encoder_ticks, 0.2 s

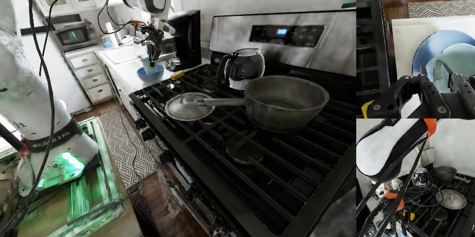R joints 9 24 20 -109 10 116 29, 459 316 116, -37 15 -92, 12 99 11, 30. Camera 157 -472 356, 36 70 -62, 83 -55 -13
2151,2318,2277,806,2165,3373,2376,30

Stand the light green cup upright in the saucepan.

2152,2308,2276,785,2155,3404,2365,27
